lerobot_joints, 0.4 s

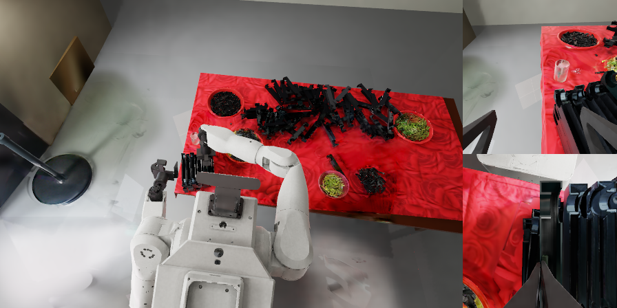R joints -70 -6 96 68 -2 39 89, 487 150 143, -39 -7 -92, -20 98 1, 2. L joints -32 9 15 -127 13 27 7, 440 346 207, 94 1 -34, 0 -100 -1, 89. Camera -115 -24 1482, 45 3 -89, 11 -99 2
{"right_j1.pos": -69.8, "right_j2.pos": -6.0, "right_j3.pos": 96.4, "right_j4.pos": 68.3, "right_j5.pos": -1.6, "right_j6.pos": 38.5, "right_j7.pos": 88.7, "right_grip.pos": 2, "left_j1.pos": -31.8, "left_j2.pos": 9.2, "left_j3.pos": 15.2, "left_j4.pos": -126.9, "left_j5.pos": 12.6, "left_j6.pos": 27.0, "left_j7.pos": 6.8, "left_grip.pos": 99}

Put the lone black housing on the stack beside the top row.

{"right_j1.pos": -68.6, "right_j2.pos": -4.2, "right_j3.pos": 97.0, "right_j4.pos": 66.0, "right_j5.pos": -0.5, "right_j6.pos": 38.9, "right_j7.pos": 87.8, "right_grip.pos": 0, "left_j1.pos": -31.7, "left_j2.pos": 9.5, "left_j3.pos": 15.6, "left_j4.pos": -126.7, "left_j5.pos": 12.9, "left_j6.pos": 27.3, "left_j7.pos": 7.1, "left_grip.pos": 99}
